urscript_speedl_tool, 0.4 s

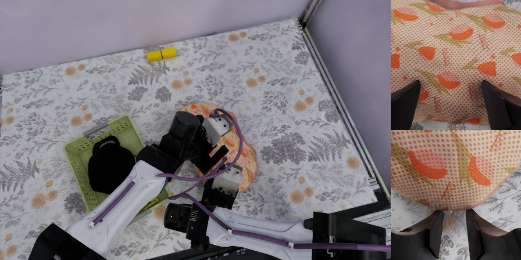R 63 744 62, 27 78 56, 93 -5 -37, 30. L 38 704 198, 64 67 36, 56 -9 -83, 76. Camera 772, 0 94 34, 100 0 0

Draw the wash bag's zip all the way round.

speedl(in_tool([0.011, 0.040, 0.006, 0.55, 0.17, -0.61]), a=5) # right
rq_move(168) # right
speedl(in_tool([0.000, 0.000, 0.000, 0.00, 0.00, 0.00]), a=5) # left
rq_move(33) # left
